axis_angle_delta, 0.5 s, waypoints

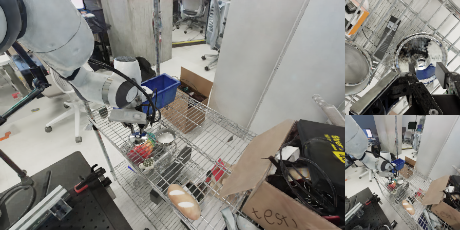R 566 243 47, 0 0 -100, -69 72 0, 36. Camera 318 -260 636, 51 54 -67, 75 -66 3

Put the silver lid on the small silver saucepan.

position: 0.0 0.0 -3.2; rotation: -0.59 -0.24 -0.77 0.1; gripper: 3.7
